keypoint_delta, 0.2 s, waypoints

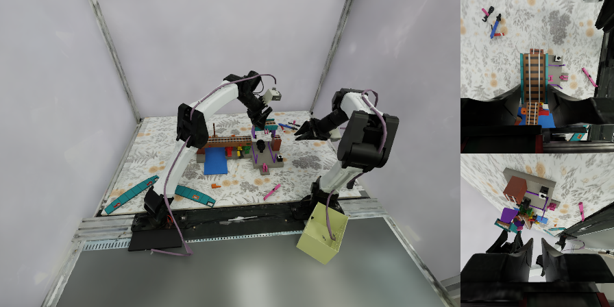R 289 508 645, -48 83 28, 8 35 -93, 18. L 145 513 755, 68 72 12, 14 3 -99, 58. Camera 707, 0 69 73, 100 0 0

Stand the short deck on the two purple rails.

R500500500500498504500501496 L499512508499490523517495444
